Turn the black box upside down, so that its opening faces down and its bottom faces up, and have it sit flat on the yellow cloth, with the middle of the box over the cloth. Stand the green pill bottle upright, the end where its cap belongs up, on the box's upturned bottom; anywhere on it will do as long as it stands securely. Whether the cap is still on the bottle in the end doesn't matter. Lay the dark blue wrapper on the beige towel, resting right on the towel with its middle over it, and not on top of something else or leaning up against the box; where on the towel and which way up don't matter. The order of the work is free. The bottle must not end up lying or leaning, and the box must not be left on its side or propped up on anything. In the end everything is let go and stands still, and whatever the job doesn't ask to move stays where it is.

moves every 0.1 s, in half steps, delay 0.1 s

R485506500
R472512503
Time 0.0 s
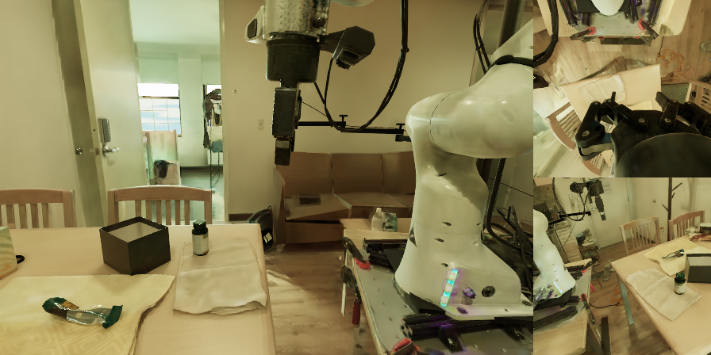C513 R508518352496599511486510402088e628431361

R433528505498500499500
R397540508
R356556514497500497500
R328570517496500493500
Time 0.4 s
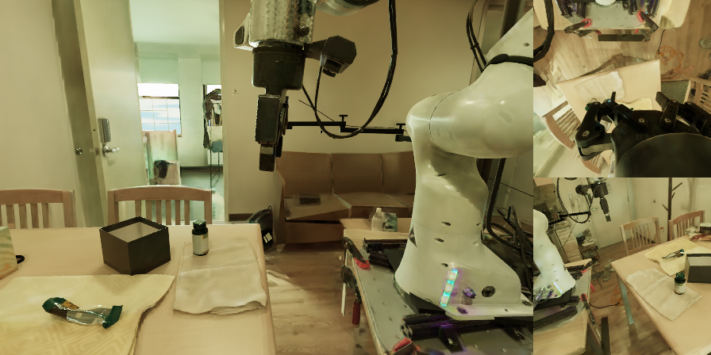C513 R501521352494599509485508401088e620427361

R312580516496498491500
R302586514494498490500
R298588513494498492500
R297586510494498492500
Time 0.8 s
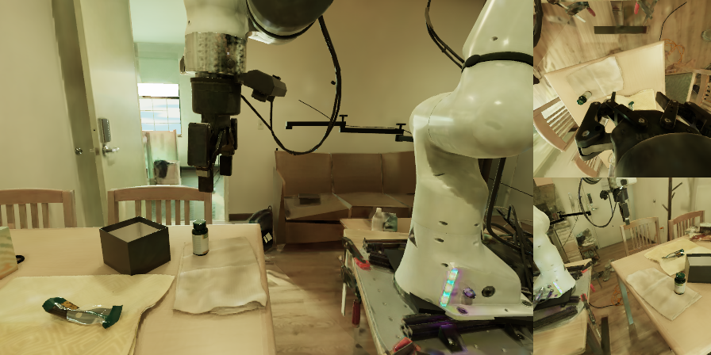C513 R476531354496600507485506401088e590420361

R299584511495498495500
R299582511495500495500
R299584511495500497500
R300586513495502497500
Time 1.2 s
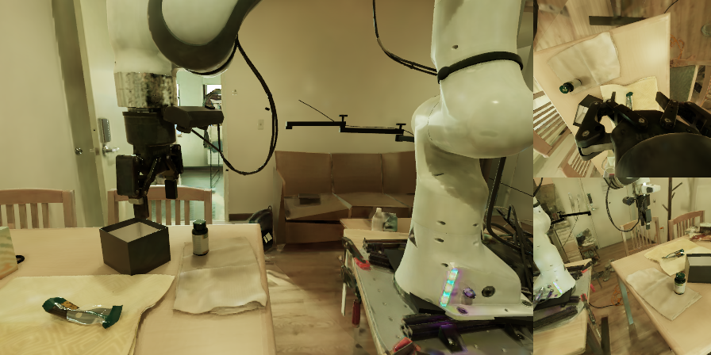C513 R450543356498600504487503401088e558425366

R307596517
R315604517497502495500
R339608515
R358608512
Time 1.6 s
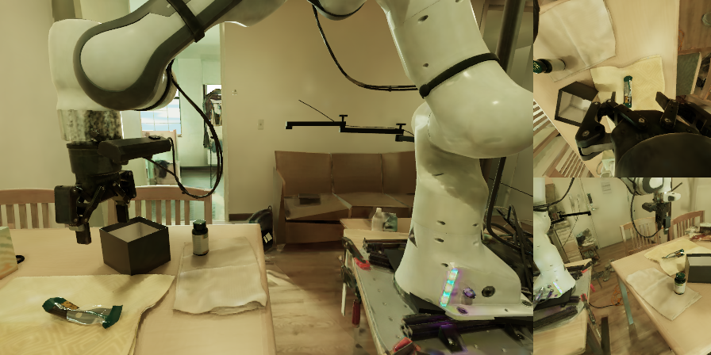C513 R427555357498600500486500401088e535438370

R396588510
R426568507
R455534507
R473508507
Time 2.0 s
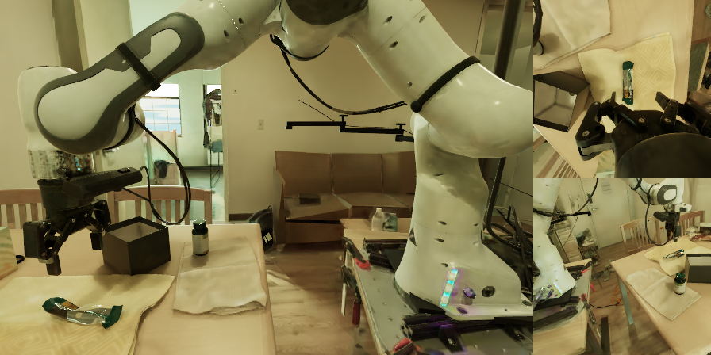C513 R410572358500600498485498401088e519456372

R485492509
R494488509
R499490510
R501494511
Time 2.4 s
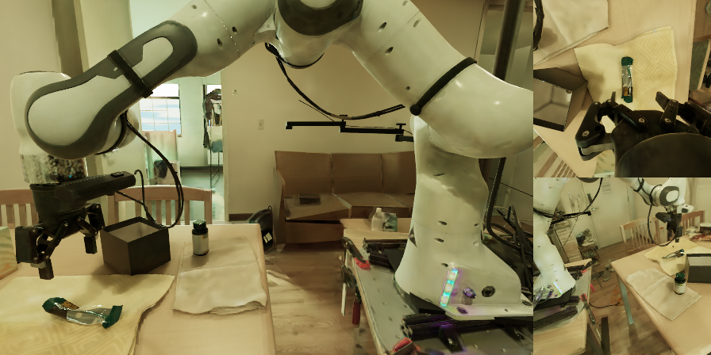C513 R407572358500600498485498401088e517460371

R502496509
R503496505
hold
hold
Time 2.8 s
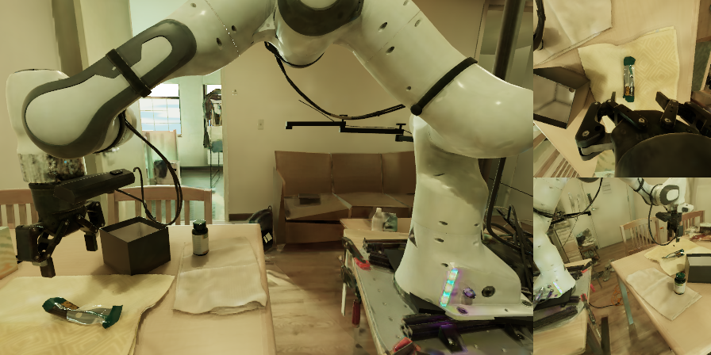C513 R407572359500600501486501401088e517460371

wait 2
R503506505498498499500
R502512507
R504530509498494499490
R504548509498494499490
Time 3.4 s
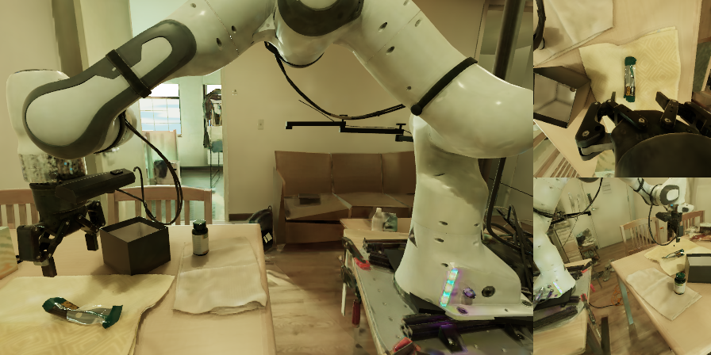C513 R407572359500600501487501401087e517460371

R502576507498494501484
R499598504498496501493
R496614501497498503493
R494622498
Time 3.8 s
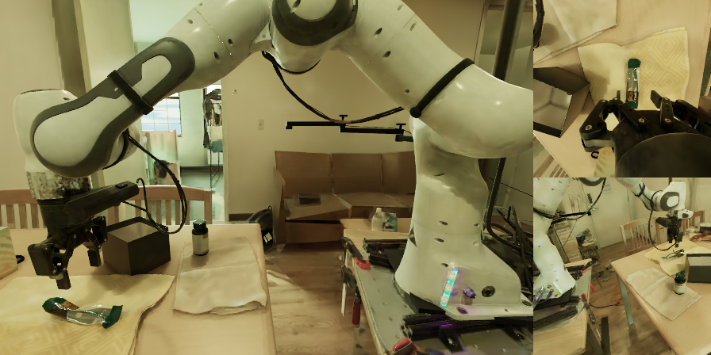C513 R408579361502600501489502401069e515463371

R490608497
R486590496
R483560495
R481538495498500506500
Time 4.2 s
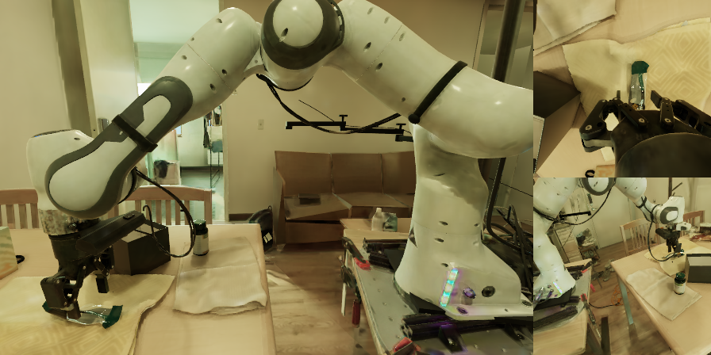C513 R410596361503600501489501401070e511471371

R481518495498500506500
R482510497
R484506498
R486506498
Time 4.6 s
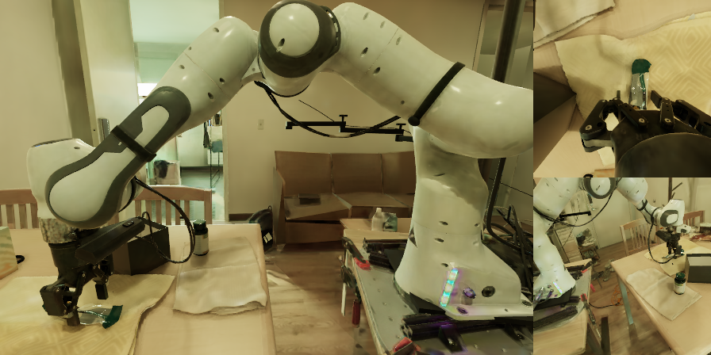C513 R409600361502600501489501401070e510474371

R488508497499500504460
R490508497499500504460
R490508497499500504460
R494506498499500504460
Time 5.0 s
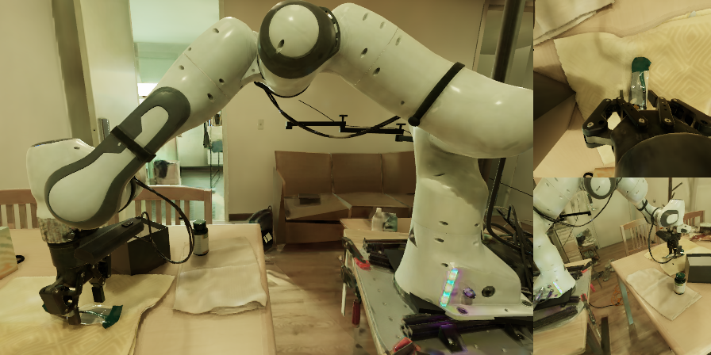C513 R408600361501600501489501401054e510474371

R496504499499500502460
R500500500500500500460
R500498500500500500464
R500498500500500500464
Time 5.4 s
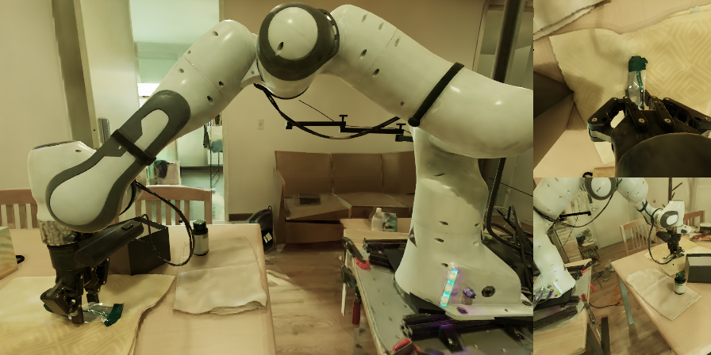C513 R408601361500600500489500401036e510475371

R502498501500500500464
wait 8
R508488502
R513474506
R540450519500506500490
R567428530500510500490
R611420550499522498490
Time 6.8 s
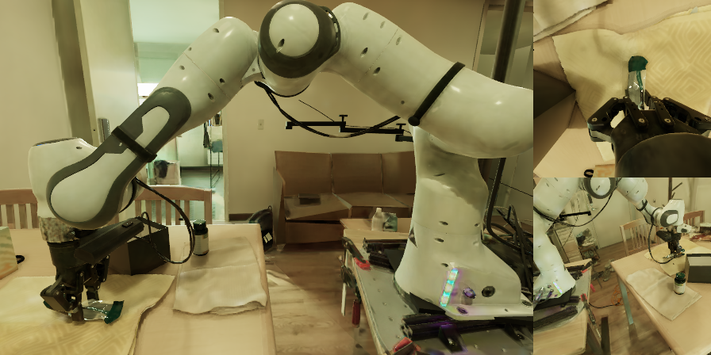C513 R407599361500600501489501401036e510474371

R645418563499532498490
R676434571497544497490
R694450572497550497490
R703470570496554499490
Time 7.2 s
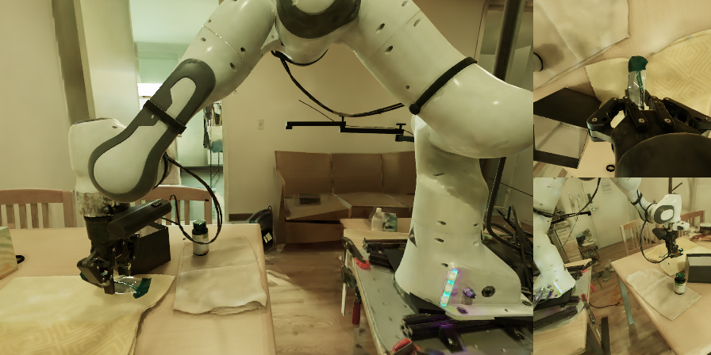C513 R419591370499600502480501402036e518459374

R703482568496554499490
R697500562496550499490
R685514559498548501490
R654530545498538501490
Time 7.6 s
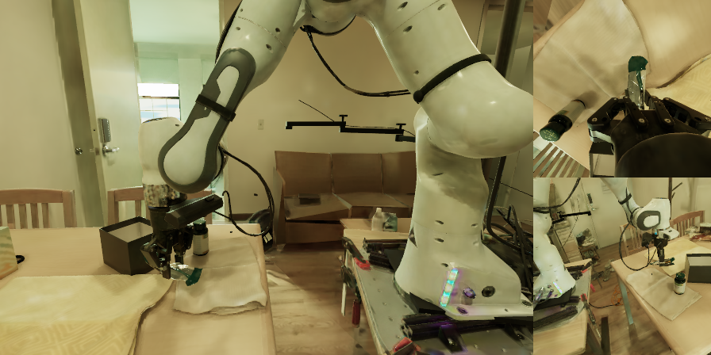C513 R449591384501600501455502411036e530444378

R624544533498530501490
R581542515498522501490
R547538504498516501490
R518526496498512501490
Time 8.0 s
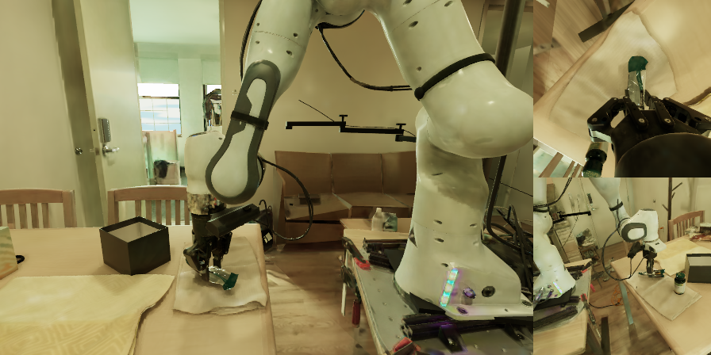C513 R466597391501600501445502416036e534440379

R503520495498508501490
R498514493498508501520
R495508495498508501520
R495506495498508501520
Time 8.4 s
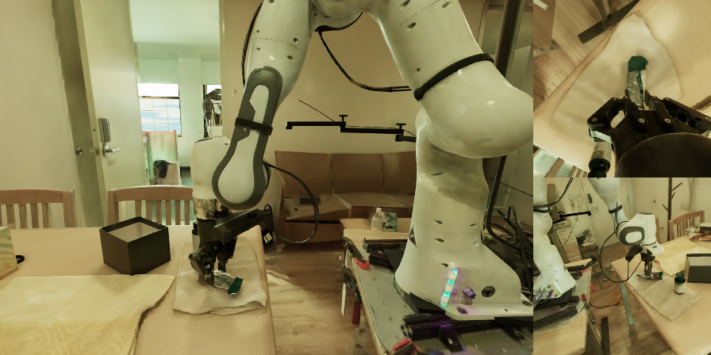C513 R469600391501600501444501417038e533441380

R495504495498508501515
R495504495498506501506
R497504495
R497504495
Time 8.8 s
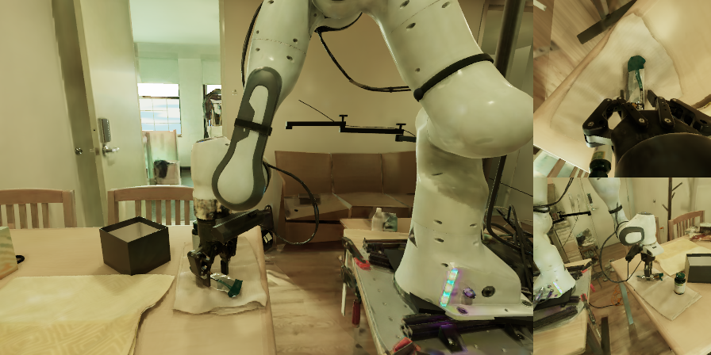C513 R469600391500600501442501418056e533441380

R497502495
R497502495
R497500495
R497500497
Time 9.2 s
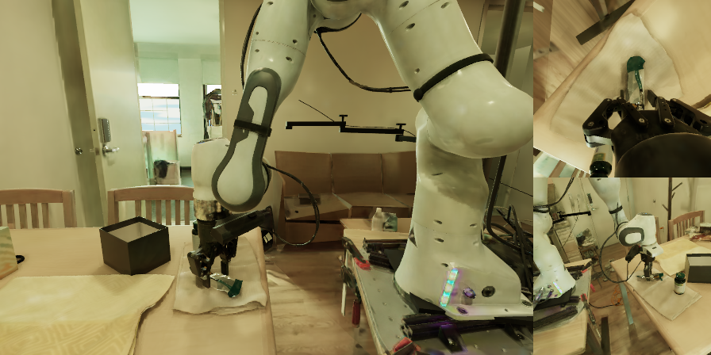C513 R469601391500600500441500419056e532442380

hold
hold
hold
hold
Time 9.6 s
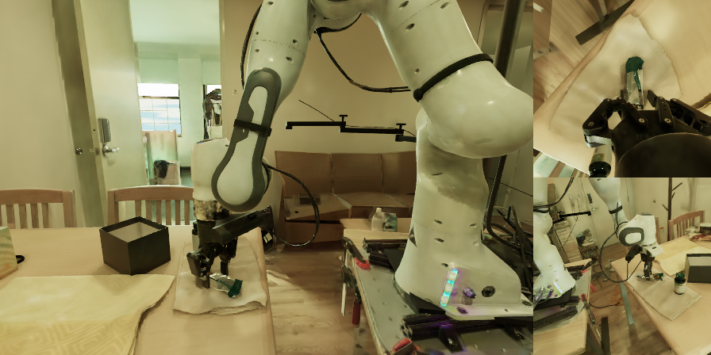C513 R468601390500600500441500419056e532442380

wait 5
R500486500500502500500
R500472500502504501500
R502444501506512508500
R504414501511520513500
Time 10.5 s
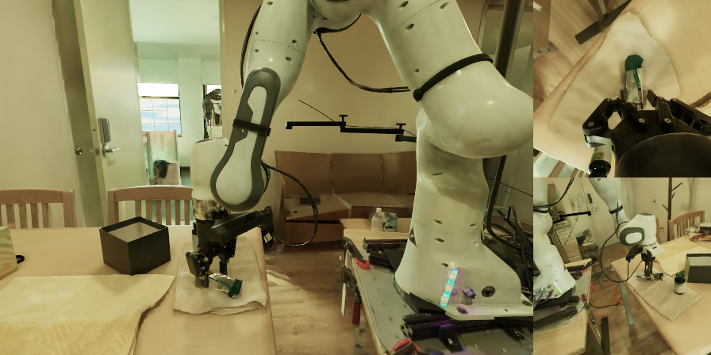C513 R467600390499600500440500420056e533441379

R508390500519530522500
R517378498524536525500
R523384492526540528500
R526394486526540528500
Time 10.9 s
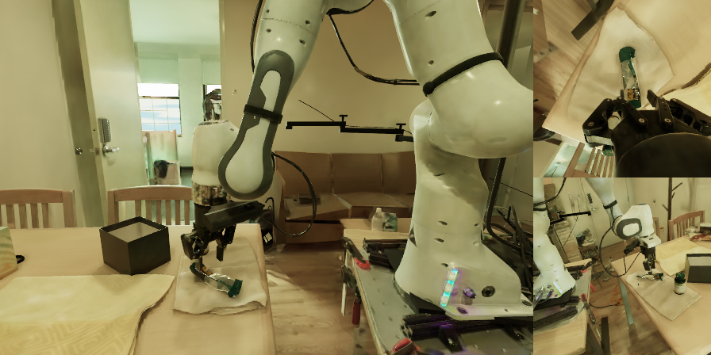C513 R464588393490599510429500429056e539435373

R524404488526540526500
R520412489526542526500
R509408490531546525500
R502402494535552524500
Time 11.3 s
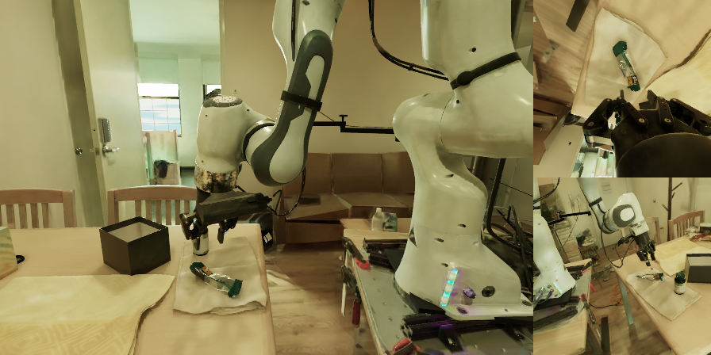C513 R464575392481594529417500445056e549429362

R477394500546560522500
R453386506555564525500
R416396511566556524494
R391410515576546524494
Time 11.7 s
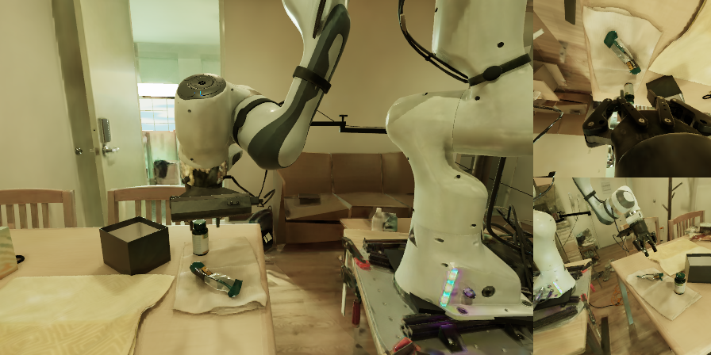C513 R463564392484585550405501468056e556426358

R363448518583524522491
R345482517590506520500
R343518514586484519493
R345536515584466518500
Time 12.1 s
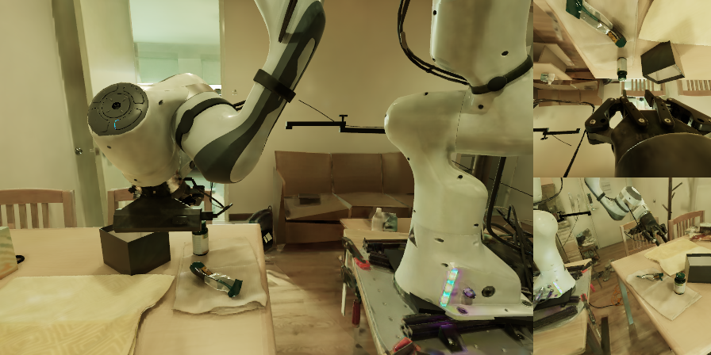C513 R448552393487562578401499485046e547435342

R368544513570448518495
R386540507556436517500
R412528504534434513500
R434512499520438509500
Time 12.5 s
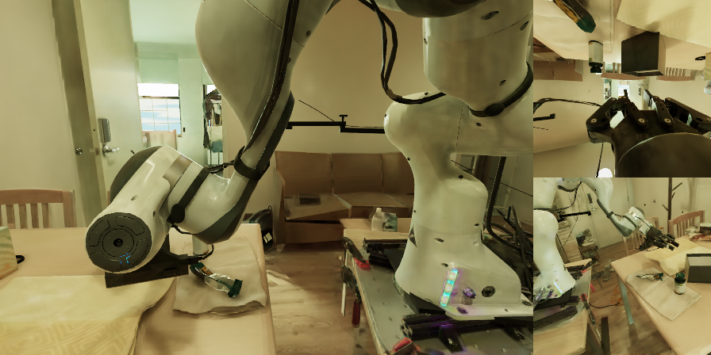C513 R429562395466530589407500464041e534458324

R453498496511450507500
R470494494505458505500
R482494491503462505500
R484496490499464504500e444372781
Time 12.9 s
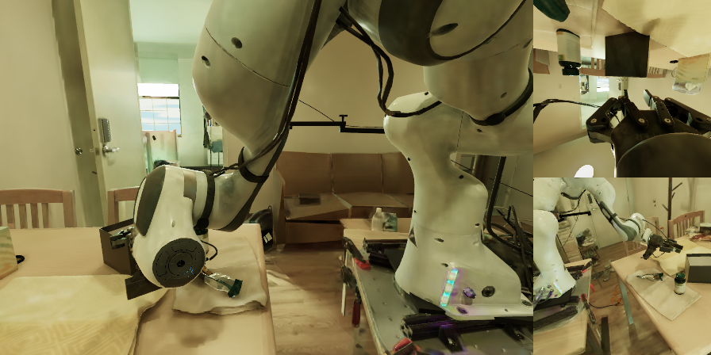C513 R421569396440522577421503438041e530465322

R478482490494460507500e454378806
R464452486493452513500e476392802
R455430484493450517500e499412769
R459428483495448517500e516434730
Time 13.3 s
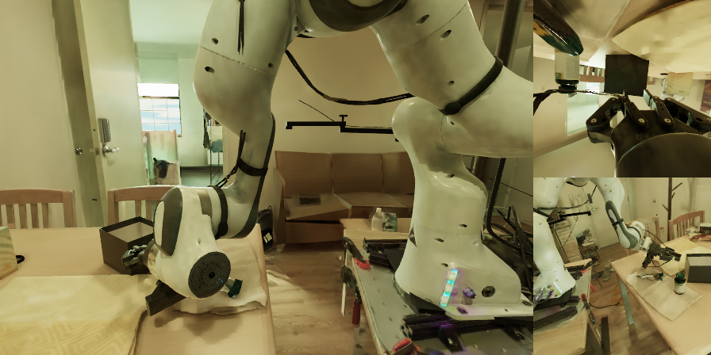C513 R421580396432526569430505429041e521458348

R473434485500456516500e523454672
R489450489503468511500e525470616
R503464488507480506500
R508472479507488504500
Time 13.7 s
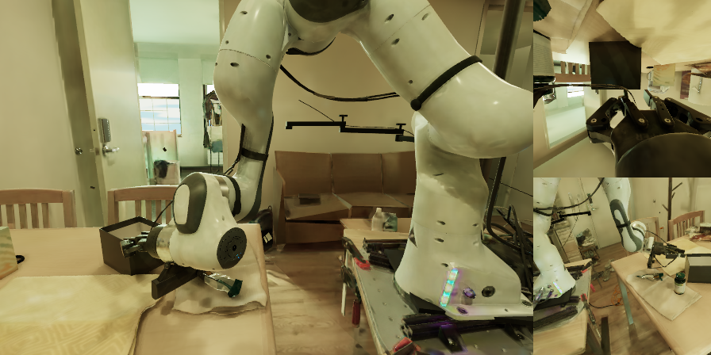C513 R416575397419524554444498417041e521453374

R509474475508490502500
R508474479508492502500
R509476490508494502500
R509474496510494503500
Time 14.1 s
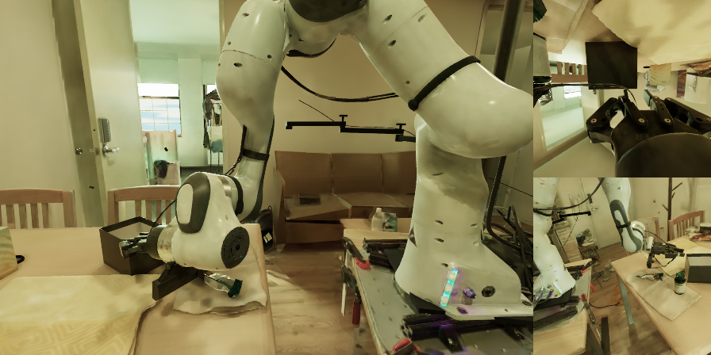C513 R416575395418523552446497416041e522453377

R509478496508496500500
R507482498506496500500
R505488497
R501494498
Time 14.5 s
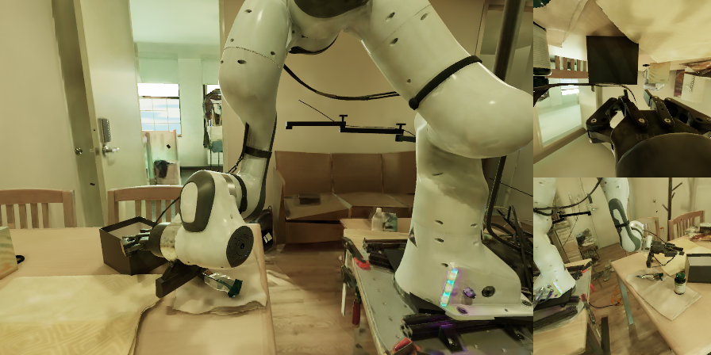C513 R417572394417522551448500415041e523452377

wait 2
R498504501
R498504501
R498504501
R498504501
R498504501
R498504501
R498504501
R498504499
R496504499
R496504499
R496504499
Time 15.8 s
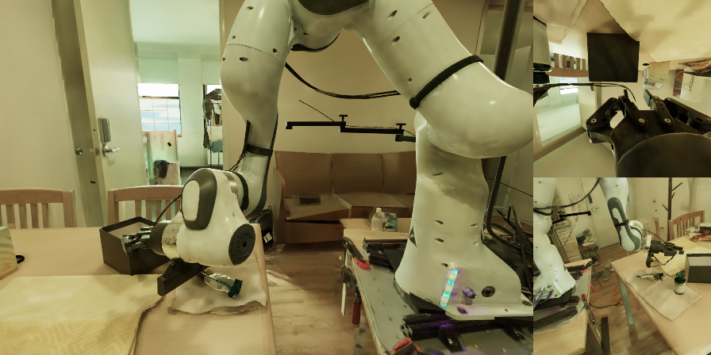C513 R417571394416521551448501414041e523451376

R498504499
R498504501
R496502501
R496502501
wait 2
